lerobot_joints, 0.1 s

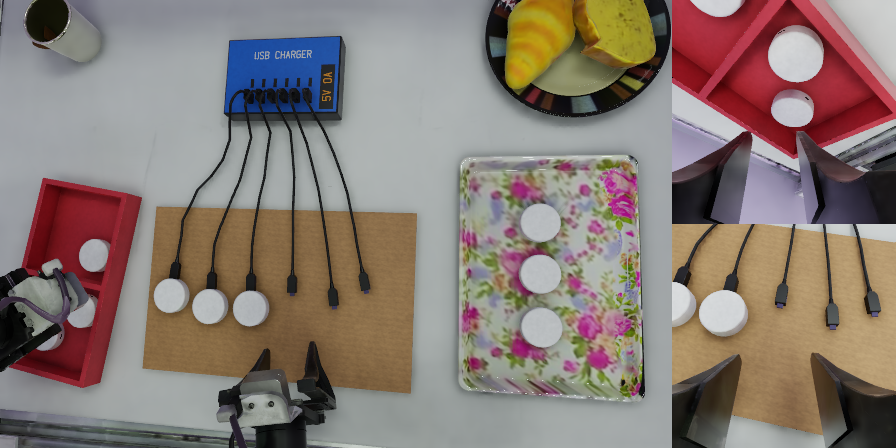R joints 77 92 34 14 58 40, 203 -21 60, 91 18 -38, 18 -98 -1, 59. L joints -2 75 53 -57 -3 56, 233 336 94, 19 3 -98, -83 -54 -18, 36. Camera 300 -206 705, 11 19 -98, 2 -98 -19
{"right_j1.pos": 76.6, "right_j2.pos": 91.9, "right_j3.pos": 33.8, "right_j4.pos": 14.1, "right_j5.pos": 58.0, "right_j6.pos": 40.1, "right_grip.pos": 67, "left_j1.pos": -1.6, "left_j2.pos": 74.8, "left_j3.pos": 52.9, "left_j4.pos": -56.6, "left_j5.pos": -2.6, "left_j6.pos": 56.2, "left_grip.pos": 40}

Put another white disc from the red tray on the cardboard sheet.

{"right_j1.pos": 76.6, "right_j2.pos": 91.7, "right_j3.pos": 33.9, "right_j4.pos": 13.3, "right_j5.pos": 58.4, "right_j6.pos": 40.5, "right_grip.pos": 67, "left_j1.pos": 3.2, "left_j2.pos": 73.2, "left_j3.pos": 46.6, "left_j4.pos": -53.5, "left_j5.pos": -1.0, "left_j6.pos": 63.3, "left_grip.pos": 41}
